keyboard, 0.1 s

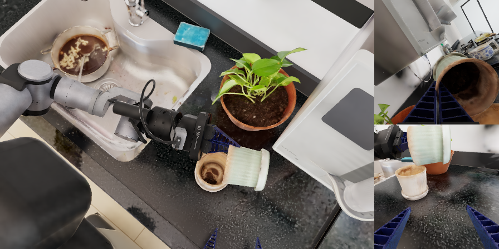R 124 885 12, 21 19 96, 98 -1 -22, 102. L 118 785 215, 91 -21 -37, -22 52 -83, 6. Camera 971, 0 94 33, 100 0 0

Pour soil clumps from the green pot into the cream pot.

L> x6
